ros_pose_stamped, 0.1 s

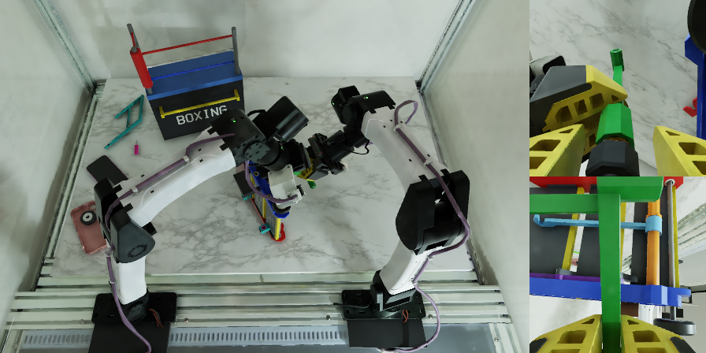R 266 -100 211, -21 71 -67, -93 -35 -9, 10. L 253 -76 248, 24 -42 -87, -12 88 -46, 43. Camera -170 -5 946, 50 -1 -87, -1 -100 1
right_pose: {position: {x: 0.2659, y: -0.0996, z: 0.2106}, orientation: {x: -0.762, y: 0.503, z: 0.309, w: 0.264}}
right_gripper: {position: 0.0098}
left_pose: {position: {x: 0.2533, y: -0.0755, z: 0.2483}, orientation: {x: -0.088, y: 0.964, z: -0.230, w: 0.105}}
left_gripper: {position: 0.0432}

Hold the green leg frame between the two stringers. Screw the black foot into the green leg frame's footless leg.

right_pose: {position: {x: 0.2674, y: -0.1023, z: 0.2078}, orientation: {x: -0.767, y: 0.505, z: 0.300, w: 0.258}}
right_gripper: {position: 0.0000}
left_pose: {position: {x: 0.2510, y: -0.0706, z: 0.2605}, orientation: {x: -0.251, y: 0.932, z: -0.254, w: 0.063}}
left_gripper: {position: 0.0440}
